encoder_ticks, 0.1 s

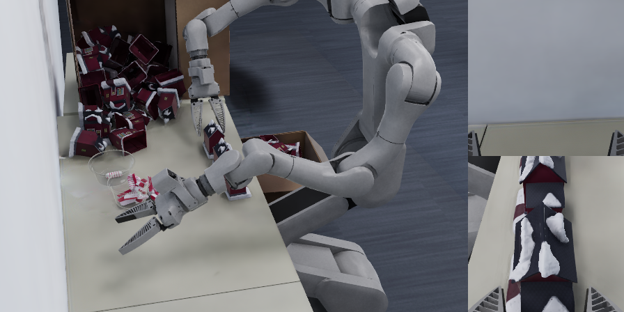R joints -4 -76 -110 -74 35 23 70, 179 -329 63, -5 57 -82, 100 9 0, 74. L joints 69 1 1 -101 0 55 1, 503 241 137, 88 3 -47, 1 -100 -3, 119. Base. Camera 492 1695 1333, -16 -82 -56, -98 19 0
2003,1180,796,1205,2443,2308,2839,74,2828,2060,2054,896,2051,2678,2060,119,0,0,2048

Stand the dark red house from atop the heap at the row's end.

2006,1180,795,1204,2439,2306,2839,78,2828,2060,2054,896,2051,2678,2060,119,0,0,2048
